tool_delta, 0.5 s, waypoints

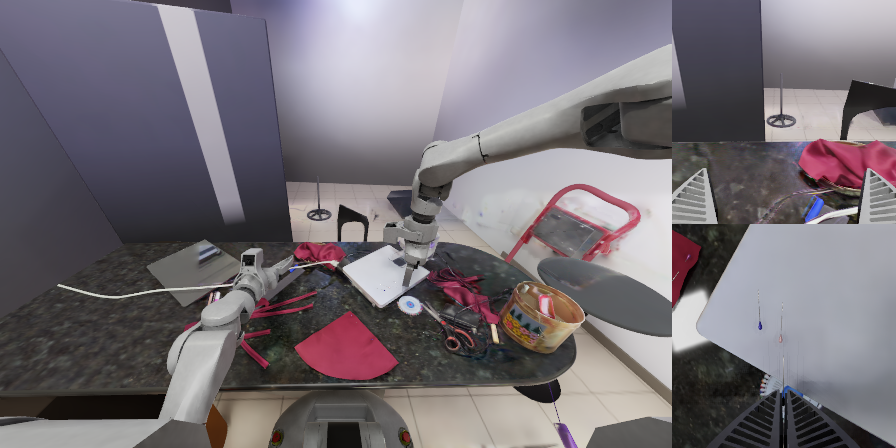R 231 503 485, 0 100 1, 42 -1 91, 2. L -219 477 572, 1 30 95, 100 -1 -1, 119. Base. Camera 614, 0 50 86, 100 0 0

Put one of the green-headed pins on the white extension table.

R538516521501499500498 L499500500500498500500 B500500500
